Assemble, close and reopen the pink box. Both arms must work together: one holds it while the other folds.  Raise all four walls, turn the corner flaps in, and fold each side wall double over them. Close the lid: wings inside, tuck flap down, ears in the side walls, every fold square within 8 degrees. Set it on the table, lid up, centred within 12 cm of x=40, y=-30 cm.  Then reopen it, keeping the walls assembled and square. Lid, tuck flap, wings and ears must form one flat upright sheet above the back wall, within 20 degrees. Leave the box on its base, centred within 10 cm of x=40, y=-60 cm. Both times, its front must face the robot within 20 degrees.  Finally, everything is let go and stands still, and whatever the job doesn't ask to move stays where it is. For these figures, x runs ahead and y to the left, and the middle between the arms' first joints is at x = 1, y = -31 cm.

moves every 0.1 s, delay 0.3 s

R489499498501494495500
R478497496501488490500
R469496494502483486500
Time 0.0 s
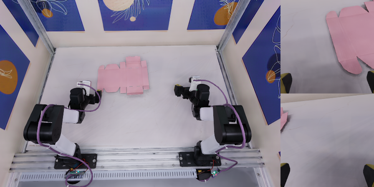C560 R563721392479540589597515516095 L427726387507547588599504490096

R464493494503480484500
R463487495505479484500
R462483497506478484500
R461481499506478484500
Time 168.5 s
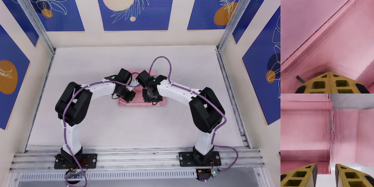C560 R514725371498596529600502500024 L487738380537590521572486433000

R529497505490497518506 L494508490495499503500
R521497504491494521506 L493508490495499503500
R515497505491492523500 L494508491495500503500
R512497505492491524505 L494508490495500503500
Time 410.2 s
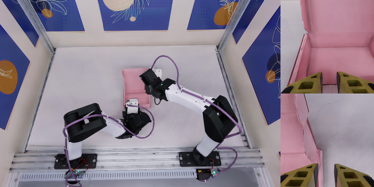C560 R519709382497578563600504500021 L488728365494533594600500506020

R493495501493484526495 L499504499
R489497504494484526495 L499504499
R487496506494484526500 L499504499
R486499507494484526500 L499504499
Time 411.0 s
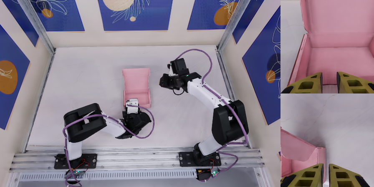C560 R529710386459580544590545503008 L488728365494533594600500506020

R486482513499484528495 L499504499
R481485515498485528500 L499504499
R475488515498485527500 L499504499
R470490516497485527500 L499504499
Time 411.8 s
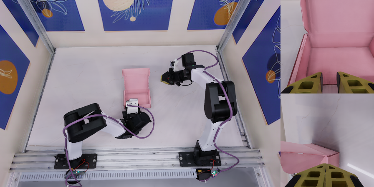C560 R527716396424562521563577500000 L488728365494533594600500506020

R476488519495489528500 L499504499
R471488512498491522500 L499504499
R469487504500493517500 L499504499
R469486499502494512500 L499504499
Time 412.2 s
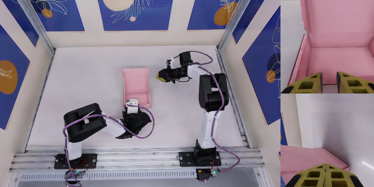C560 R521720404413547512547588498000 L488728365494533594600500506020

R472486496503494510500 L499504499
R475492494501494509500 L499504499
R479496494500495508500 L499504499
R480499493500495507500 L499504499
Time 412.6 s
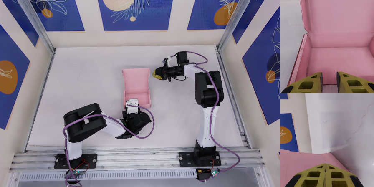C560 R515720408408538510538592497000 L488728365494533594600500506020

R480499492500495507500 L499504499
R481500491500495506500 L499504499
R483502491500495505500 L499504499
R484504491499495505500 L499504499
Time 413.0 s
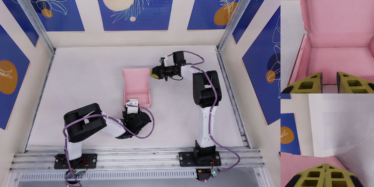C560 R511719409407536510536593498000 L488728365494533594600500506020

R485504491499495504500 L499504499
R487503491499496504500 L499504499
R489500491500496504500 L499504499
R491499492501496504500 L499504499
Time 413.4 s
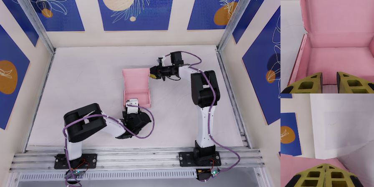C560 R508719409407535510535594498000 L488728365494533594600500506020

R492501491501496504500 L499504499
R493501491500496503500 L499504499
R493501490500496503500 L499504499
R493500491500496503500 L499504499
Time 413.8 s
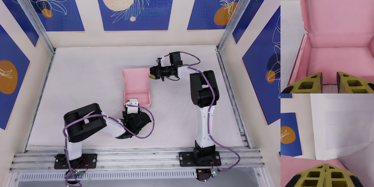C560 R507719409407534510534594498000 L488728365494533594600500506020

R495499493500496503500 L499504499
R497497496500497503500 L499504499
R499498498 L499504499
L499504499
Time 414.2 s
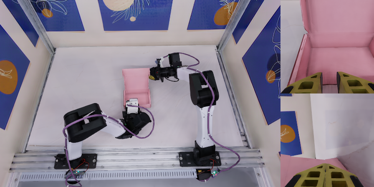C560 R506720407406534508534594498000 L488728365494533594600500506020

L499504499
L499504499
L499504499
L499504499
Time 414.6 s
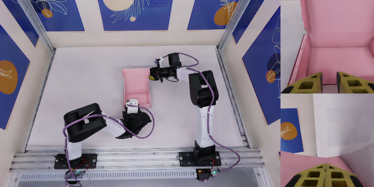C560 R505720406405532506532595499000 L488728365494533594600500506020

L499504499
R501498496 L499504499
R501495491 L499504499
R501493487 L499504499
R501485486 L499504499
R499476487504500500500 L499504499
R498469487506500501500 L499504499
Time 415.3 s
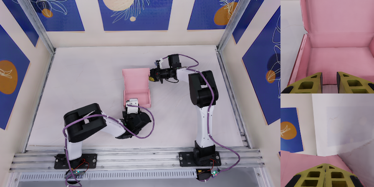C560 R505722405405532505532595497000 L488728365494533594600500506020

R498467486507500501500 L499504499
R498471485506501501500 L499504499
R499476485505501500500 L499504499
R498478485505501498500 L499504499
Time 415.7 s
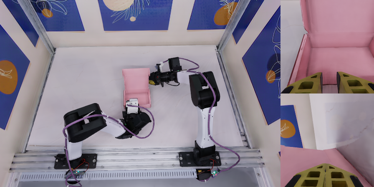C560 R506722399406533504532594494000 L488728365494533594600500506020

R498480487506501497500 L499504499
R499481489506501497500 L499504499
R500483491506502497500 L499504499
R501486493506502495500 L499504499
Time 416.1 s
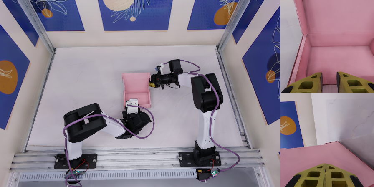C560 R506720394405532503532595495000 L488728365494533594600500506020

R501488493506502493500 L499504499
R500487496506501494500 L499504499
R501490493504501493500 L499504499
R502492490503501492500 L499504499
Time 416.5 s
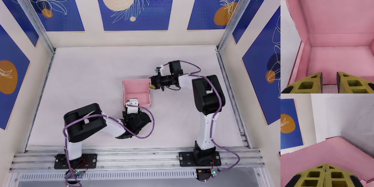C560 R505719391406534504534594495000 L488728365494533594600500506020

R502492491503501493500 L499504499
R502491492503501494500 L499504499
R502492494502501495500 L499504499
R502493495502502496500 L499504499
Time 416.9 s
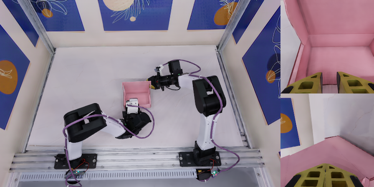C560 R505718390407537504537593498000 L488728365494533594600500506020

R502492496502501496500 L499504499
R502491496502501497500 L499504499
R501490498503501497500 L499504499
R501493500 L499504499
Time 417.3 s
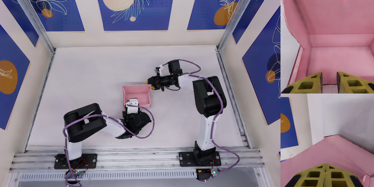C560 R505719389408539504539592498000 L488728365494533594600500506020

L499504499
R501503500 L499504499
R501502500 L499504499
L499504499
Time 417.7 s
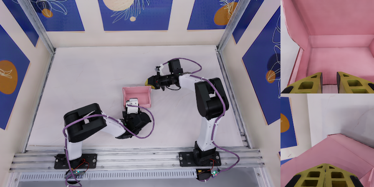C560 R505716388409541506541591500000 L488728365494533594600500506020

L499504499
L499504499
R499501497500499496500 L499504499
R499502493500497491500 L499504499
R498501491500497489500 L499504499
R498497494502498490500 L499504499
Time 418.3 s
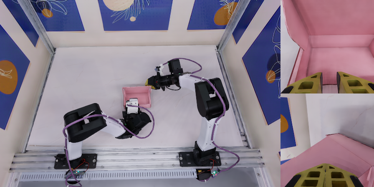C560 R506716388410542506542591500000 L488728365494533594600500506020

R498494496503499491500 L499504499
R499493498503500491500 L499504499
R499492501503500494500 L499500500
R499491504503501497500 L500496501
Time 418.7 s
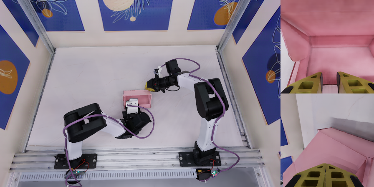C560 R505719384414551503551586499000 L488728365494533594600500506020

R499491506503501499500 L500489501
R499490506503501500500 L500482501
R498489506 L500483501
R498489505 L500483501
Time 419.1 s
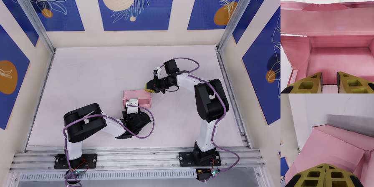C560 R505720382418557502557582499000 L488728365494533594600500506020

R498490505 L502482489497499499495
R498492504 L504480477494499498495
R498496503 L504479466491499498492
R499499501 L506477462490499496493
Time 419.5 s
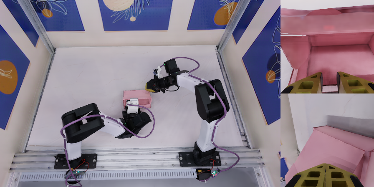C560 R505719383418557504557582500000 L488728365495536593600503504020

L505473475495497493500
L508464483495496490500
L511460487494495489500
L515457488494496489500
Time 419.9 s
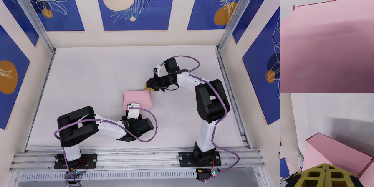C560 R505717384418556505556583502000 L488730354494549587599511501010

L514460492497497489500
L510464493498497490495
L510465494499497490495
L514462495500498489500
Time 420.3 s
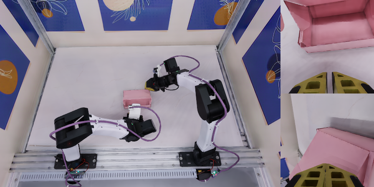C560 R505717384418556505556583502000 L489727349492559580599510502009

L517460495501498488500
L516461496501498488500
L516461497501498488500
L515462497501498488500
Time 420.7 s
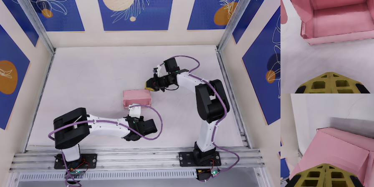C560 R505717384418556505556583501000 L489726346490566574599512503000

L514463500503498488500
L514464502505499488500
L513465504507499488500
L514464505508499488500
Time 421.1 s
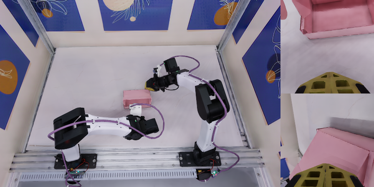C560 R505717384418556505556583501000 L490725343489571570599512504000

L515464505508499488500
L515464506508499488500
L513467506508499489500
L508477506507499493500
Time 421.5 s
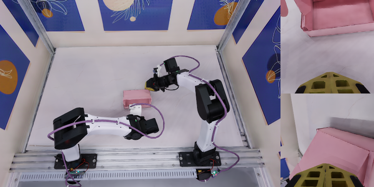C560 R505717384418556505556583501000 L490724343489572569599512504000

L503488505505499497500
L501496503503499499500
L501498502
L502499502
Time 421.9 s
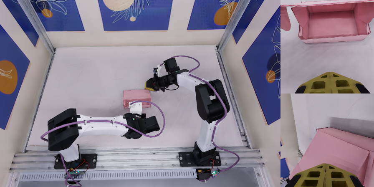C560 R505717384418556505556583501000 L493717343495569572600502504000

L502500501
L502500501
L502500500
hold
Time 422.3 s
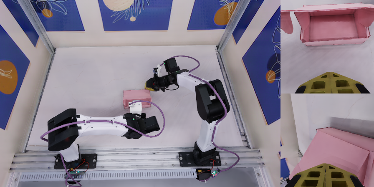C560 R505717384418556505556583501000 L493716344495568573600502505000

R497504510498496497500 L504510506506500500500
R494508519496493494500 L507519511512499501500
R492514527495490491500 L509529515517499502500
R495525521491488488500 L507540516518499505500
R497534504488489486500 L506538524519499504500
R499536492488490487500 L508529530519500503500
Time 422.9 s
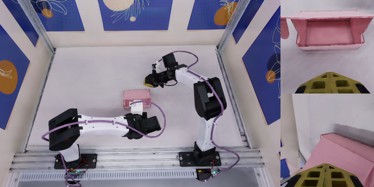C560 R503714390418557503557582504000 L495716346496562578600499506000

R500534483488491488500 L507521532518500502500
R500529484490492491500 L504516529515500502500
R499529488491493491500 L499511521510500502500
R498529489491493491500 L496509512506500503500
